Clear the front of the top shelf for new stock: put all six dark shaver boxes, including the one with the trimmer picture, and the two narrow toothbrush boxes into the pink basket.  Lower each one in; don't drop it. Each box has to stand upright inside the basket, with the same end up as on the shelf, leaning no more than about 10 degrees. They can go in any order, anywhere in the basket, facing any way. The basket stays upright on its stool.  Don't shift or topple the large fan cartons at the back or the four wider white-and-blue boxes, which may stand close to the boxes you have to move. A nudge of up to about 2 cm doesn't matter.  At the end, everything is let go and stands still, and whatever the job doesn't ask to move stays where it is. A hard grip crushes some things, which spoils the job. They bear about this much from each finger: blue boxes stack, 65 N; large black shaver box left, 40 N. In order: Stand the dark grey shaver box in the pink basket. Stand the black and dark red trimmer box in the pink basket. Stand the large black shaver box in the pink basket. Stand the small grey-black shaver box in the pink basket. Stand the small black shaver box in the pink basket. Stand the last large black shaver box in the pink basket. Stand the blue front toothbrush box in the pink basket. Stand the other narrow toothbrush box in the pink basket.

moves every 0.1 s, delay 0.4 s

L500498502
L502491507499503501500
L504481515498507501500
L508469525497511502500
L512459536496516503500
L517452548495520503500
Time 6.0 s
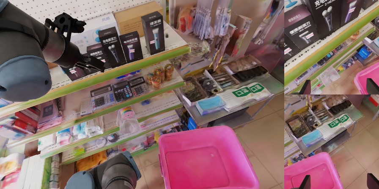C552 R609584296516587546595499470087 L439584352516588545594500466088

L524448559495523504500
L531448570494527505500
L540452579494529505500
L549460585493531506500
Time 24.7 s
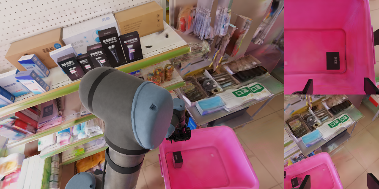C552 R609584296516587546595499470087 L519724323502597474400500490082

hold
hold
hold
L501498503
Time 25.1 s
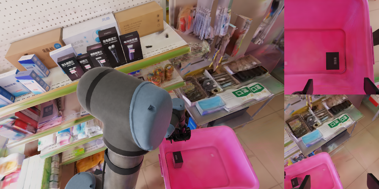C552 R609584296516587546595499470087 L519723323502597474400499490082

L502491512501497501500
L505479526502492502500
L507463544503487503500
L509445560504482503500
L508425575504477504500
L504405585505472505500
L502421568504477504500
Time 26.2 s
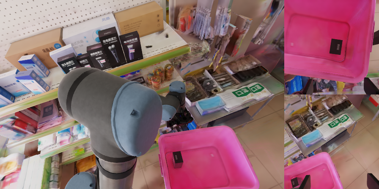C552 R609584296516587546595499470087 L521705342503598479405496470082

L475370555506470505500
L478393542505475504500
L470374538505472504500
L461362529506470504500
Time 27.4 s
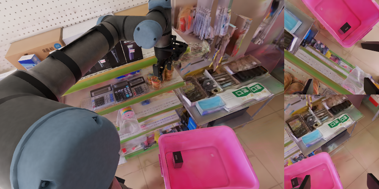C552 R609584296516587546595499470087 L505624374502600492444495417082

L462413471504480502500
L471436476503485501500
L481458483502490501500
L489476490501494500500
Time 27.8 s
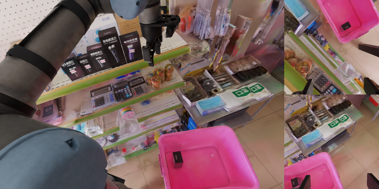C552 R609584296516587546595499470087 L494598371501600496463497407082

L495487495501497500500
L498494498
L499497499
hold
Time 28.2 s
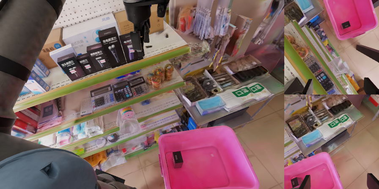C552 R609584296516587546595499470087 L487580365500600499476499403082

hold
hold
hold
hold
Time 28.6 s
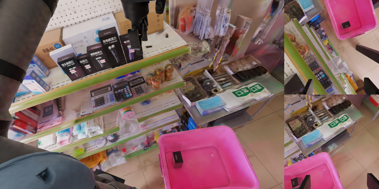C552 R609584296516587546595499470087 L486578364500600500477499403082

L489498523500491500500
L458494571500472500500
L422494616499454500500
L427496605499458500500
L423499599499459500500
L444502566499472500500
L463502542500482500500
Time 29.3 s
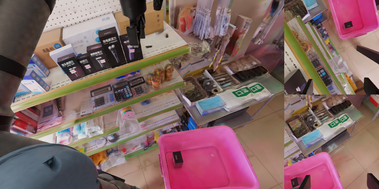C552 R609584296516587546595499470087 L483577370500600500486500401082

L479503523500490500500
L490502511500495500500
L495502505
L498502503
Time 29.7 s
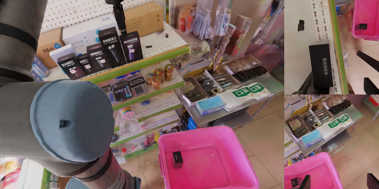C552 R609584296516587546595499470087 L465576394500600500519500402082

L499502502
hold
hold
hold
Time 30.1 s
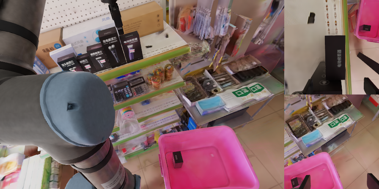C552 R609584296516587546595499470087 L462576398500600500526500403082

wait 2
L509514502
L523542507
L530556508
L526550506
L518536504
L511520501
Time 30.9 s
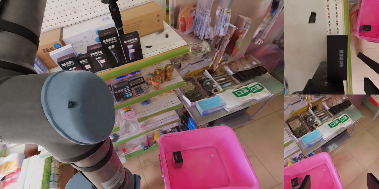C552 R609584296516587546595499470087 L462578399500600500526500403082

L505509500
L503503499
hold
hold
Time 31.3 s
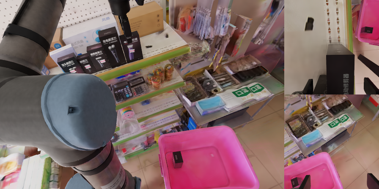C552 R609584296516587546595499470087 L468589400500600499526499403082

hold
hold
hold
hold
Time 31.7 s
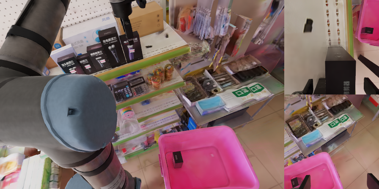C552 R609584296516587546595499470087 L469591400500600499526500403082

hold
L499500500500500500460
L499500500500500500460
L499500501500500500460
hold
L500500501500500500460
L500500501500500500460
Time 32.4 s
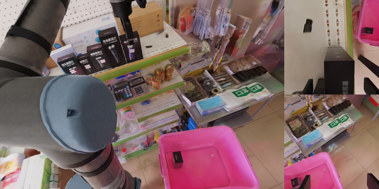C552 R609584296516587546595499470087 L469591400500600500526500403082

L500500500500500500460
L500501500500500500460
L500501500499500500461
L500501500499500500461
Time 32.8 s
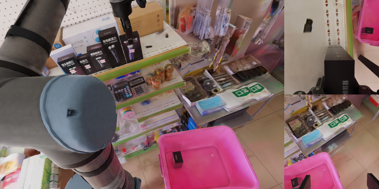C552 R609584296516587546595499470087 L469591400500600500526500403041

L500501500499500500461
hold
hold
hold
hold
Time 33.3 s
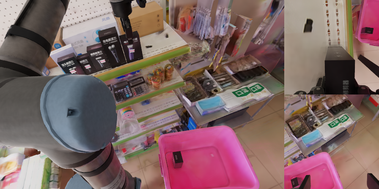C552 R609584296516587546595499470087 L469591400500600500526500403040

L500495500
L500489500
L500483500
L500477500
L501481500
L501486500
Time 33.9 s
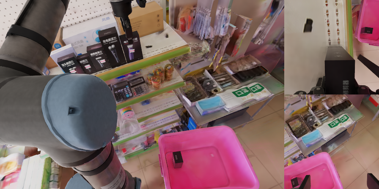C552 R609584296516587546595499470087 L469591400500600499526499403040

L501492500
L501495500
L501497500
hold
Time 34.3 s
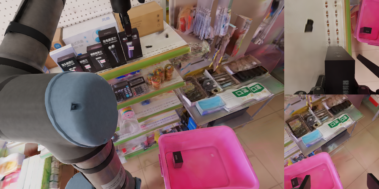C552 R609584296516587546595499470087 L469587400500600498526499403040

hold
hold
hold
hold
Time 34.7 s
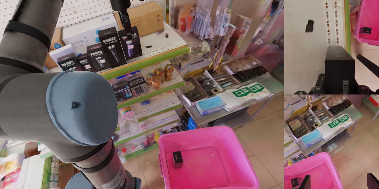C552 R609584296516587546595499470087 L469585400500600499526499403040

hold
L523493470501509500490
L559480412500527500490
L558481414500526500490
L563478395500531500490
L544485421500523500490
L528491445500516500490
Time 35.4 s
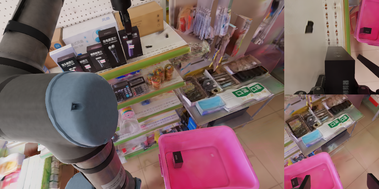C552 R609584296516587546595499470087 L471584398500600499524499403040

L515495468500509500490
L507498483500505500490
L503499492
L501500496
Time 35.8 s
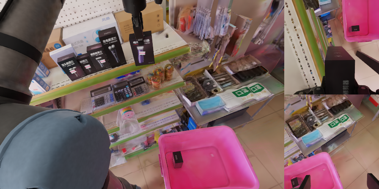C552 R609584296516587546595499470087 L485579376500600499501499400040

hold
hold
hold
hold
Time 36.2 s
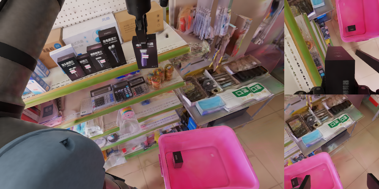C552 R609584296516587546595499470087 L488579371500600500495500400040

hold
L503503503
L511513507500504500490
L525529512500508500490
L542549517500515500490
L560571520500521500490
L577592519500527500490
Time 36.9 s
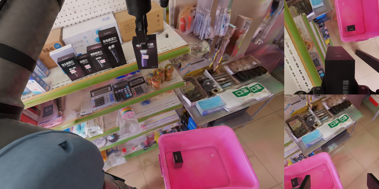C552 R609584296516587546595499470087 L488579370500600500494500400040

L564577514500523500490
L575592507500526500490
L585608498500530500490
L570590495500525500490
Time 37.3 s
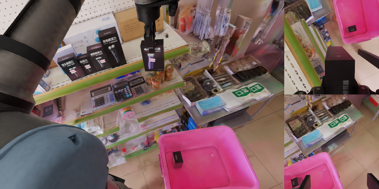C552 R609584296516587546595499470087 L497589374500600500484500401040

L581608484500530500490
L560581485500522500490
L571601472500528500490
L579620456500533500490
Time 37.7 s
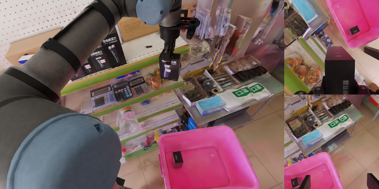C552 R609584296516587546595499470087 L515610376500600500462500407040

L564600461500527500490
L569616444500532501490
L549586455500523501490
L552602439500528501490
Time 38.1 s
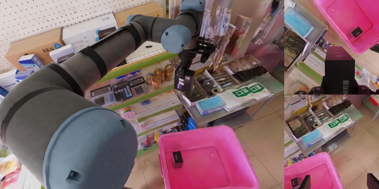C552 R609584296516587546595499470087 L532633372500600500443500418040

L552613424500532500490
L541593435500526500490
L538601422500529500490
L531602414500530500490
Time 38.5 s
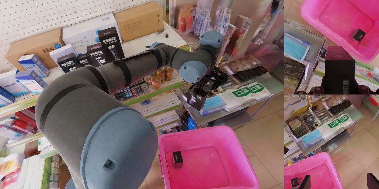C552 R609584296516587546595499470087 L548659361499600500425500434040

L523581430500524500490
L518582425500525500490
L512577425500524500490
L507574425500524500490
